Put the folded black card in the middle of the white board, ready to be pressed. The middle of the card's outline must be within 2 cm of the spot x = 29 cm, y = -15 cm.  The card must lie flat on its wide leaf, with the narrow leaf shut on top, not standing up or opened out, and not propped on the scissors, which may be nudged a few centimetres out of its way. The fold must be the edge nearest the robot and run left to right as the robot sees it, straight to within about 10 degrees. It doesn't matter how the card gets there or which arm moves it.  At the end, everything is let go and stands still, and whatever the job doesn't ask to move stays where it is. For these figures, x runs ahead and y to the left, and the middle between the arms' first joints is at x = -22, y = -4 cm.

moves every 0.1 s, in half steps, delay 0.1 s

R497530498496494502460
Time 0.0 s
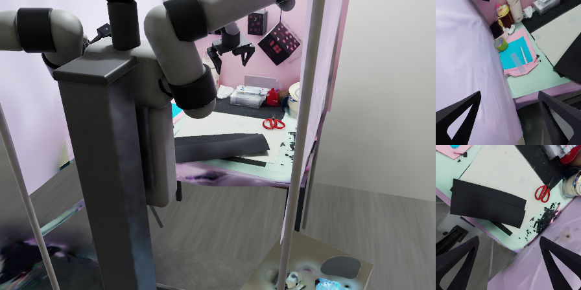C531 R510604539504596529591485539089e532527457 L408602540522562575573541445089e352548438

R497562493491490503460
R492580490488488504460
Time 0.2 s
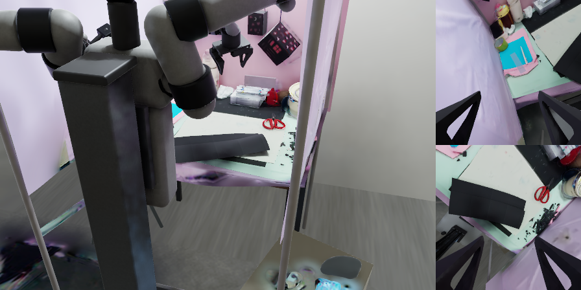C531 R510608540503596528589485543054e532529459 L408602540522562575573541445089e352548438

R486580485487488505460e494514530
R481576485487488505462e491512528
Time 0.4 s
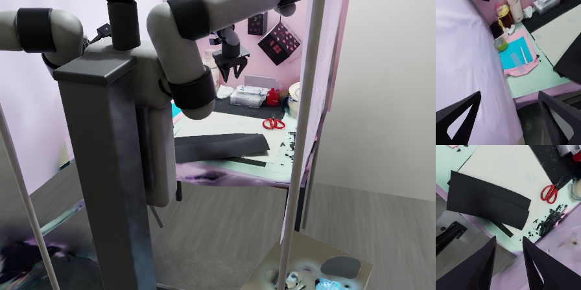C531 R509615538501597524588488546030e533531461 L408602540522562575573541445089e352548438

R484568489489488502479
R479564488491488503500
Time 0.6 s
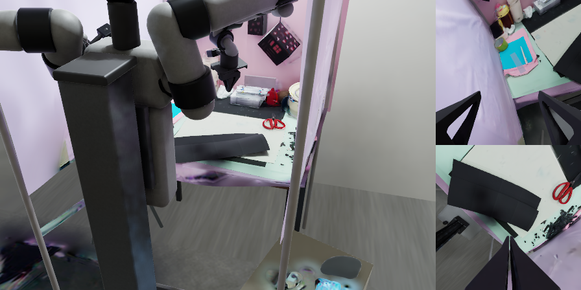C531 R506623537499598520585490552000e532533465 L408602540522562575573541445089e352548438

R477572477488488504500
R478572472488488504500
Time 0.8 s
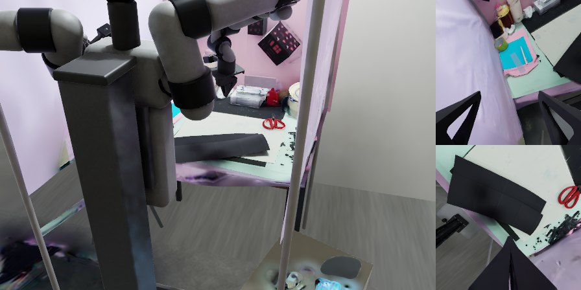C531 R504631535498599516583493556000e532535468 L408602540522562575573541445089e352548438

R474568474489488505500
R472568471488488504500
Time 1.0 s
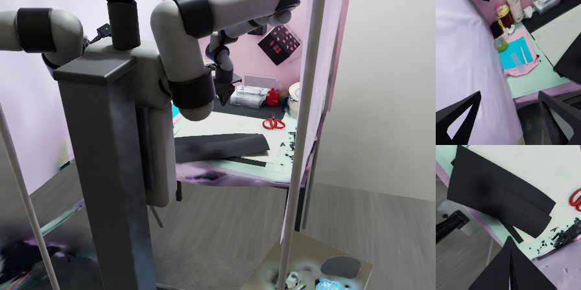C531 R502635534496599513581495559000e532537470 L408602540522562575573541445089e352548438

R471568468487488505500
R470566469487488505500
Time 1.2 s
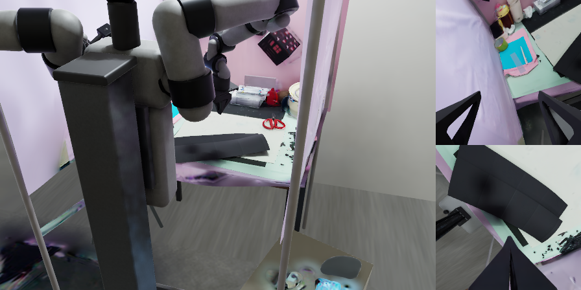C531 R498643530494600508577499564000e532541473 L408602540522562575573541445089e352548438

R476564468488490504500e489526529
R472564466488488504500e487526530
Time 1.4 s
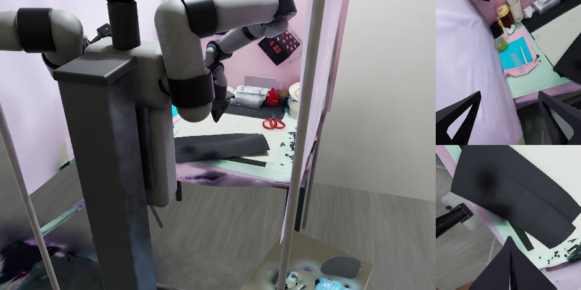C531 R496650527493600504575503566000e531544476 L408602540522562575573541445089e352548438

R475562466488488504500
R477564467491488503500
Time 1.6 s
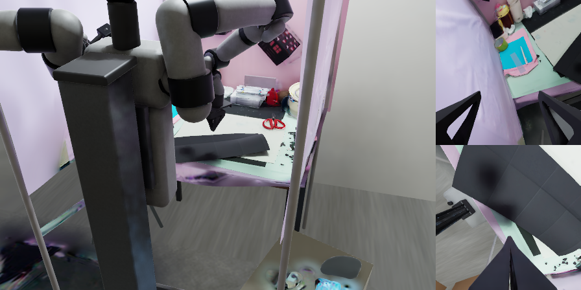C531 R494654525492600501572505569000e530546478 L408602540522562575573541445089e352548438

R482562466489490502500
R488542475492494501500
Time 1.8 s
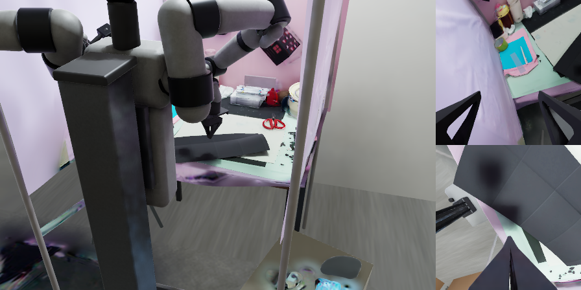C531 R491662521492600496569509572000e529551481 L408602540522562575573541445089e352548438

R495534482493494503500
R500534483493494503500
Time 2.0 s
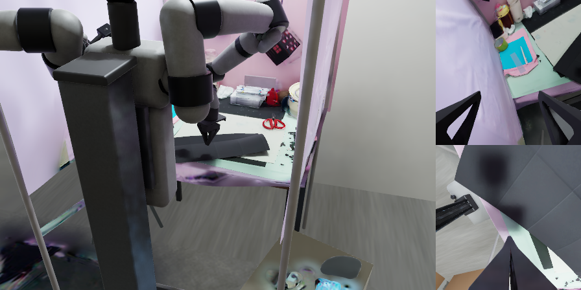C531 R490664520491599494567510574000e529553483 L408602540522562575573541445089e352548438

R501534481493496503500
R500528483494496501500
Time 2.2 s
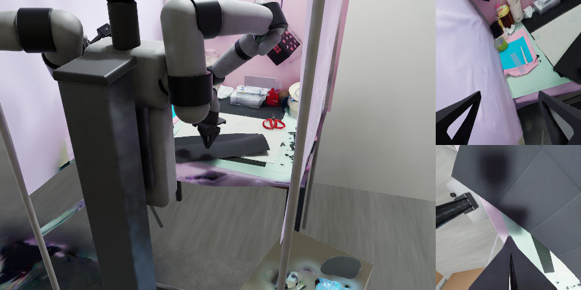C531 R489668518490599492565512575000e529555484 L408602540522562575573541445089e352548438

R501524488
R501520488496498502500
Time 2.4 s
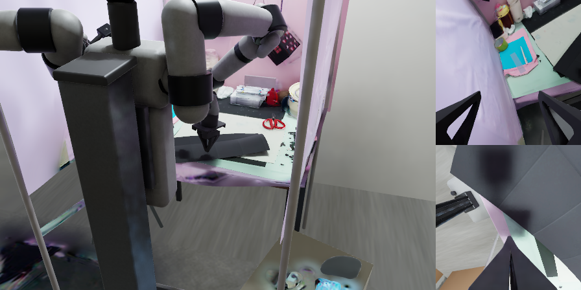C531 R489670517491599491564513575000e529556484 L408602540522562575573541445089e352548438

R502518490
R504518491496498499500
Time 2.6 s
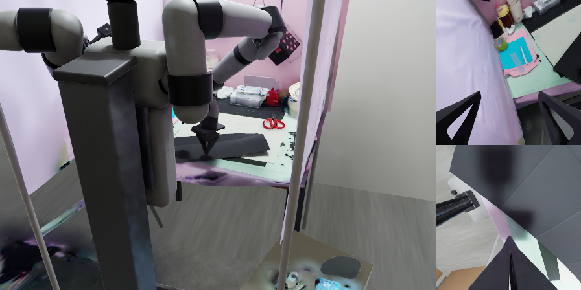C531 R489671516490599490564514576000e529557485 L408602540522562575573541445089e352548438

R502518490
R501516488496498502500
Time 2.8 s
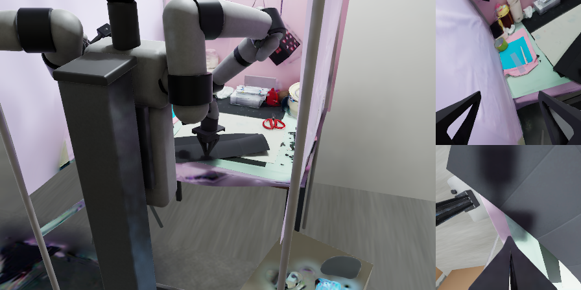C531 R489672516490599490563514576000e528558485 L408602540522562575573541445089e352548438

R506512492
R506506495
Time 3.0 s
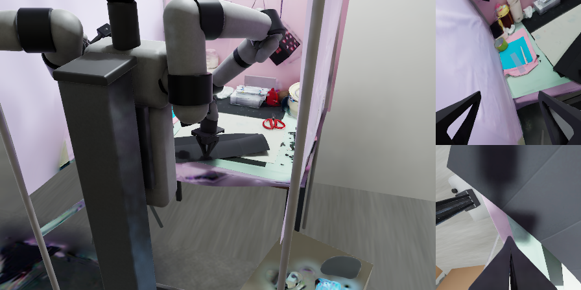C531 R489674515490599489562515577000e528559485 L408602540522562575573541445089e352548438

R505504496
R505504496
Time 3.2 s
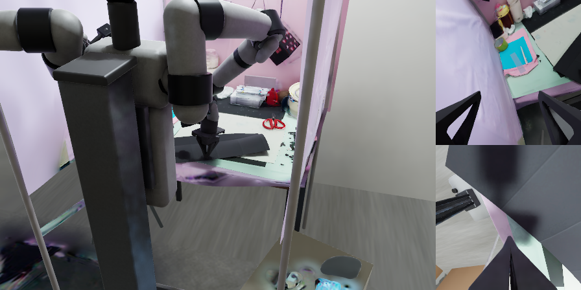C531 R489674515490599489562515577000e528559485 L408602540522562575573541445089e352548438

R505504496
R505504496
R504502498
hold
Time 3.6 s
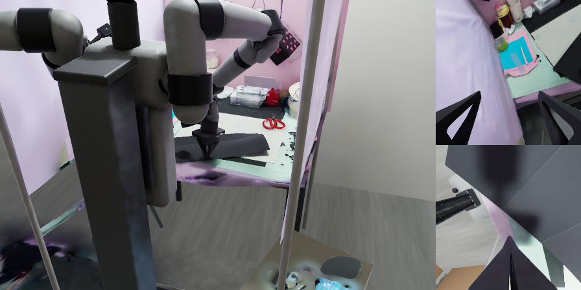C531 R489674515490599488562516577000e528559485 L408602540522562575573541445089e352548438

hold
R503504500
R500508500
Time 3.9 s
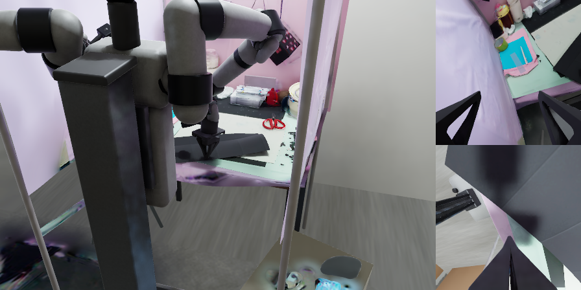C531 R489674515489599488563516576000e528559485 L408602540522562575573541445089e352548438

R500510500
R499510502
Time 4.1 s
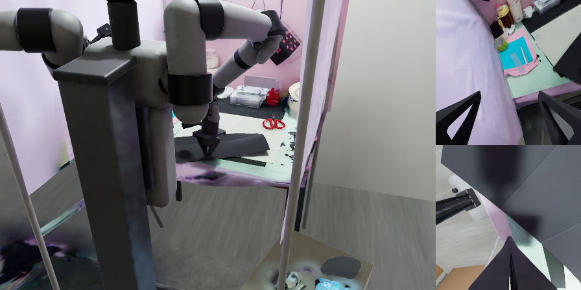C531 R489675515490599488563516576000e528560485 L408602540522562575573541445089e352548438

R497510500
R496510499
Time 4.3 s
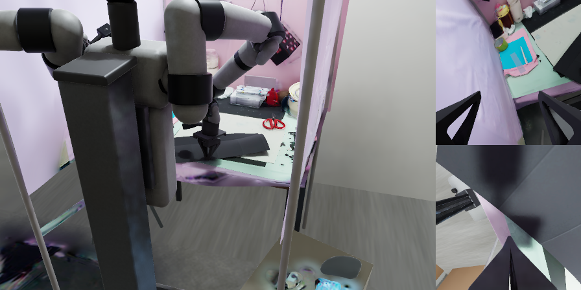C531 R489676515489599488563516576000e528561486 L408602540522562575573541445089e352548438

R497510500
R499510502
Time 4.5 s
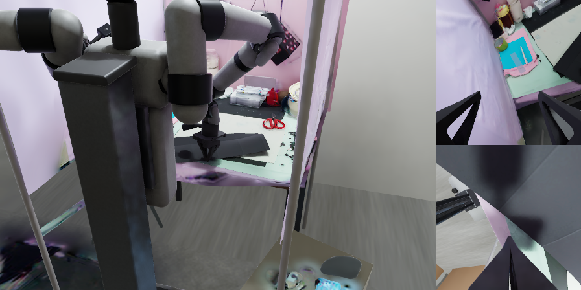C531 R489677515489599488563516576000e528561486 L408602540522562575573541445089e352548438

R499510502
R499510502
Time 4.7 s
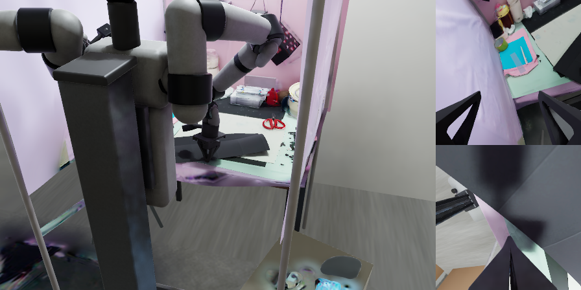C531 R489678515489599488563516576000e528562486 L408602540522562575573541445089e352548438

R499510502
R499510502
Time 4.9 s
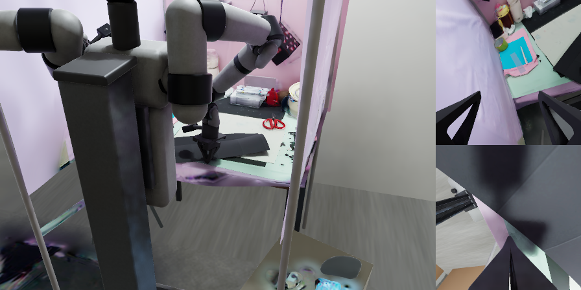C531 R489679515489599488563516576000e528563486 L408602540522562575573541445089e352548438

R497510500
R500500500
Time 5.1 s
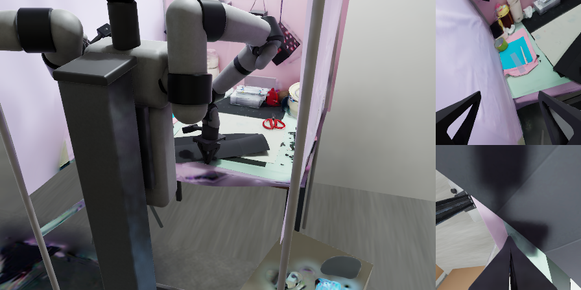C531 R489680515489599488563516576000e528563487 L408602540522562575573541445089e352548438

hold
R500498500
R500496500
R501496498
hold
R498496503
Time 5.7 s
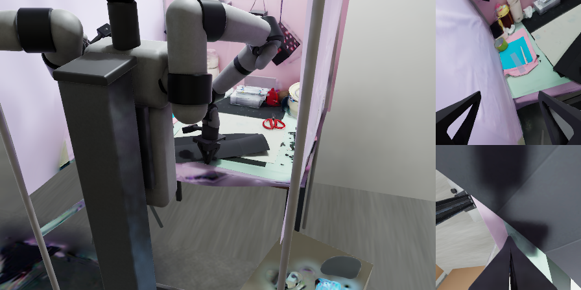C531 R489680515489599488563516576000e528563487 L408602540522562575573541445089e352548438

R495496511
R495494514
R493496517
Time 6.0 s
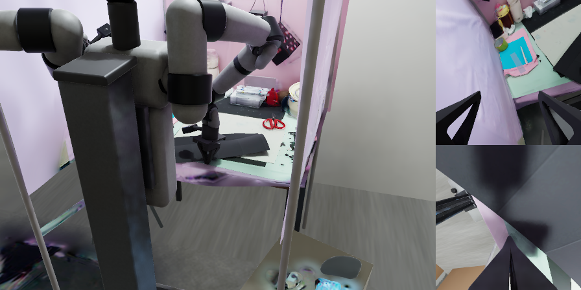C531 R489680515489599487563517576000e528563487 L408602540522562575573541445089e352548438

R491496520
R490496515
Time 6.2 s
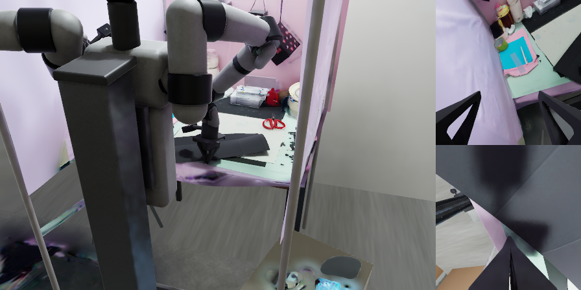C531 R489679517489599488563516576000e527563487 L408602540522562575573541445089e352548438

R491496513
R494498513
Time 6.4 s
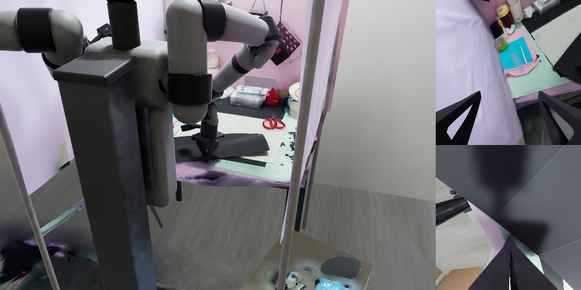C531 R488679518490599488563516576000e526563488 L408602540522562575573541445089e352548438

R491498513
R490498510
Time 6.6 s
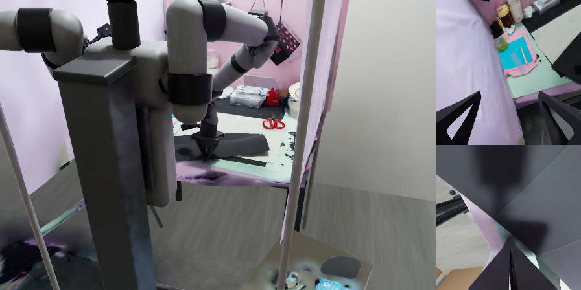C531 R488679520490599489563515576000e526564489 L408602540522562575573541445089e352548438

R489498512
R489498512
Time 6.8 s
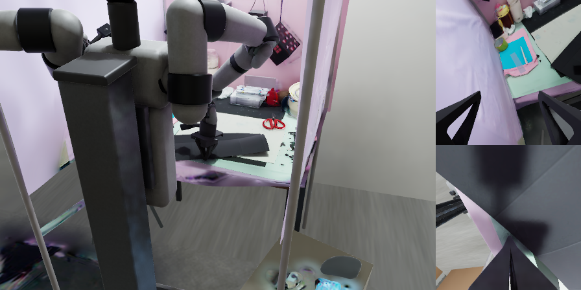C531 R487679521490599489563515576000e525564489 L408602540522562575573541445089e352548438

R489498512
R489498512
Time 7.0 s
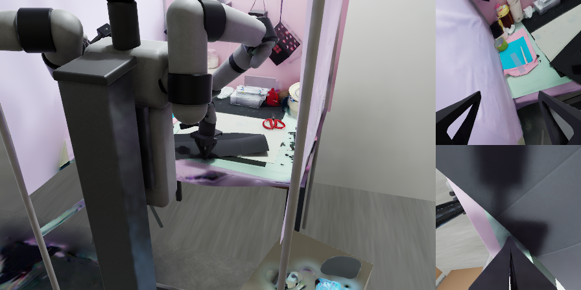C531 R486679522490599488563516576000e524564490 L408602540522562575573541445089e352548438

R489498512
R490498510
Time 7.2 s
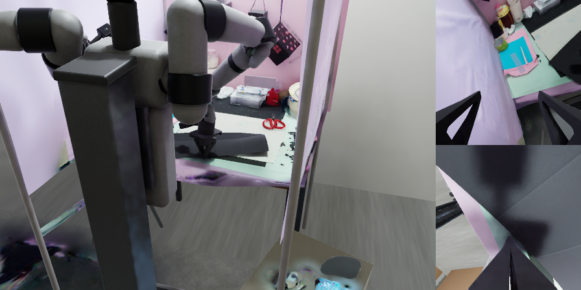C531 R486679523490599489563515576000e524565491 L408602540522562575573541445089e352548438

R490498510
R490498510
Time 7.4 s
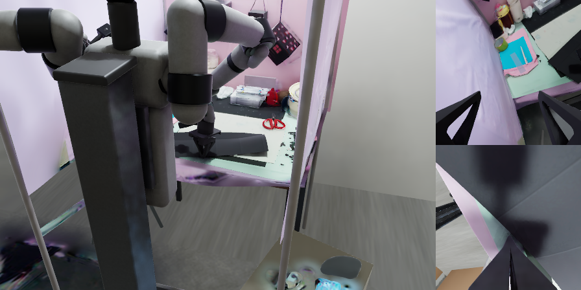C531 R485679524490599488563516576000e523565491 L408602540522562575573541445089e352548438

R489498512
R489498512
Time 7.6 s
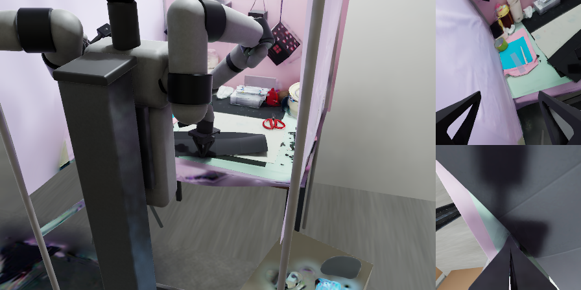C531 R485679525489599488563516576000e522565492 L408602540522562575573541445089e352548438

R491498513
R491498513
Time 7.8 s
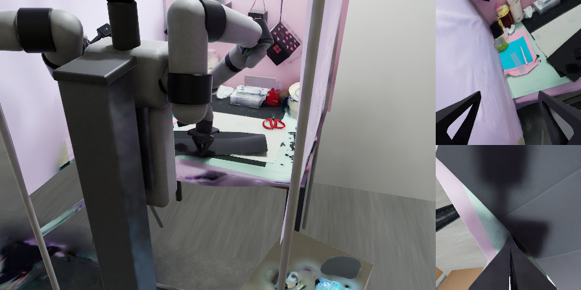C531 R484679527489599488563516576000e522566492 L408602540522562575573541445089e352548438

R491498513
R492498511
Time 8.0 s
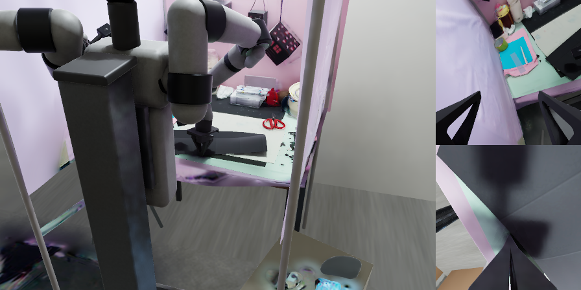C531 R484679527489599488563516576000e521566493 L408602540522562575573541445089e352548438

R492498511
R494498513
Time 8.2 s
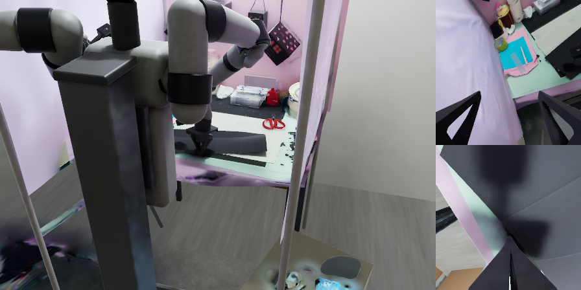C531 R483679529489599488563516576000e520566493 L408602540522562575573541445089e352548438

R491498513
R491498513
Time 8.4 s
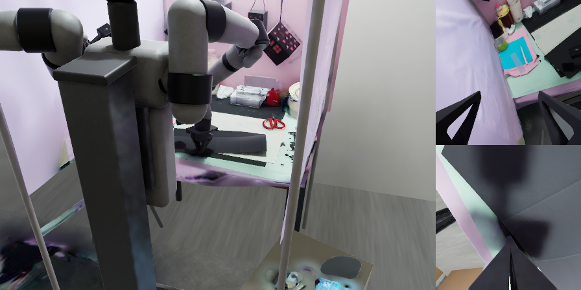C531 R482679530489599489563516576000e519567494 L408602540522562575573541445089e352548438

R491498513
R494498513
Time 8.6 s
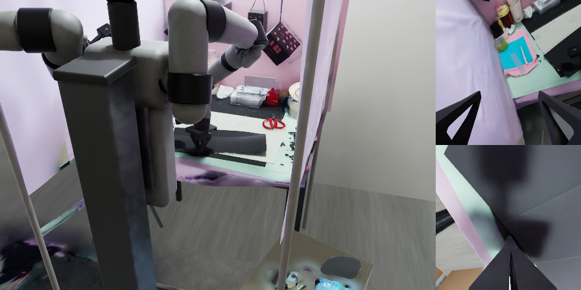C531 R482679531489599488563516576000e519567494 L408602540522562575573541445089e352548438

R492498511
R491498513
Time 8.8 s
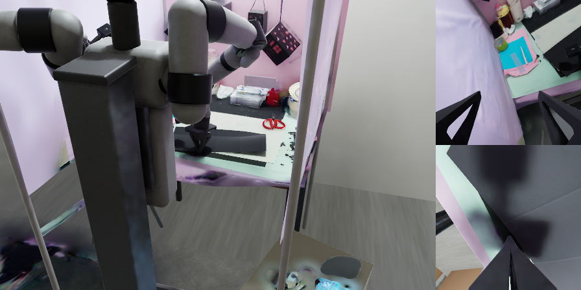C531 R482679532489599488563516576000e518567495 L408602540522562575573541445089e352548438

R491498513
R492498514
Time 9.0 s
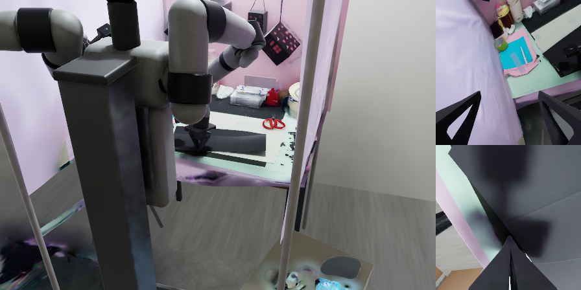C531 R481679534489599488563516576000e517567495 L408602540522562575573541445089e352548438

R494498513
R494498513
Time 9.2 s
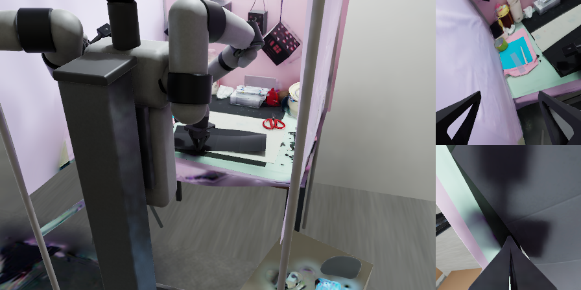C531 R481679535489599488563516576000e516568496 L408602540522562575573541445089e352548438

R492498511
R491498513
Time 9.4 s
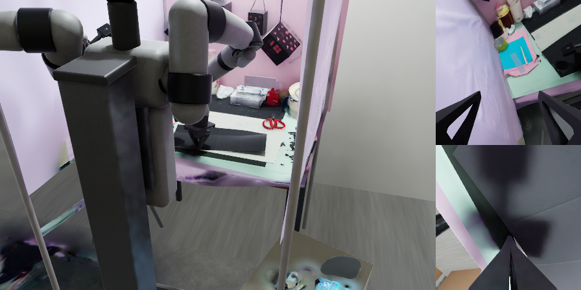C531 R480679536489599488563516576000e516568496 L408602540522562575573541445089e352548438

R492498511
R492498514
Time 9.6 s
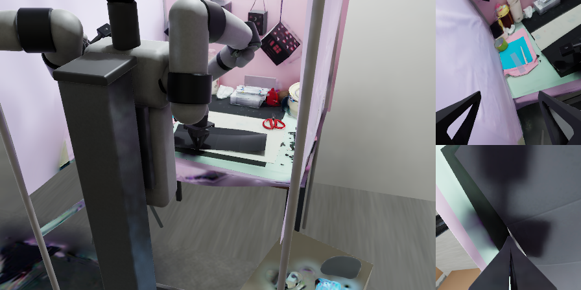C531 R480679537490599487563516576000e515568497 L408602540522562575573541445089e352548438

R492498519
R491498520
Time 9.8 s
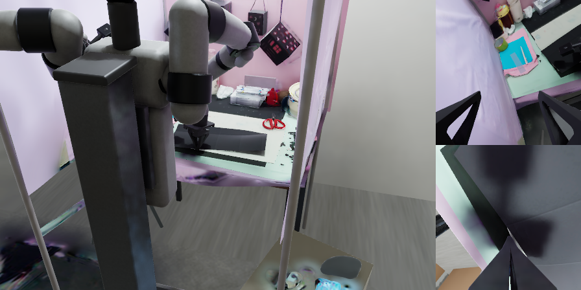C531 R480679537490598486563518575000e514568497 L408602540522562575573541445089e352548438

R500500500500500500500
hold
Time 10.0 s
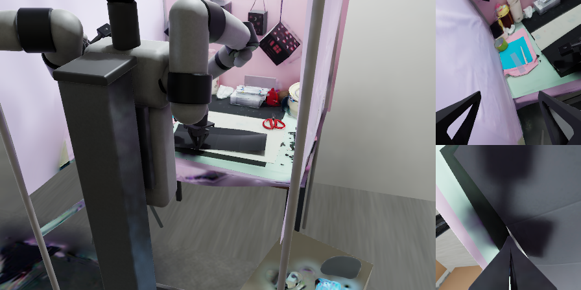C531 R480679537490598485563518575000e514568497 L408602540522562575573541445089e352548438

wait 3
R498488503
R498476503
